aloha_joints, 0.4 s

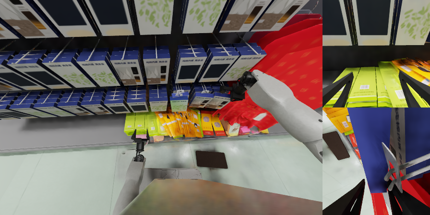R joints -32 -57 36 94 39 -38 87, 598 -430 477, 16 -17 -97, 95 -25 20, 45. L joints -23 4 -4 -81 2 -41 -5, 443 222 247, 99 1 14, 1 -100 0, 89. Torso joints -585. Base. Camera 160 60 1038, 54 0 -84, 0 -100 0
[-0.406, 0.073, -0.069, -1.413, 0.039, -0.710, -0.084, 0.99, -0.555, -0.992, 0.620, 1.641, 0.687, -0.660, 1.522, 0.50, -0.585, 0.000, 0.000, 0.000]

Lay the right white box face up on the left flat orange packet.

[-0.406, 0.073, -0.069, -1.413, 0.039, -0.710, -0.084, 0.99, -0.554, -0.990, 0.625, 1.634, 0.687, -0.657, 1.520, 0.30, -0.585, 0.000, 0.000, 0.000]
